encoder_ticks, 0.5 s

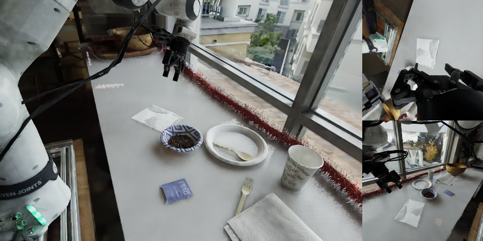R joints 12 42 29 -78 -17 85 99, 493 309 144, -42 -30 -86, 71 48 -51, 88. Camera 170 -440 498, 38 73 -57, 90 -43 4
2188,2524,2374,1164,1849,3010,3177,88

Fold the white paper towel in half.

2165,2472,2379,1077,1868,3064,3182,87
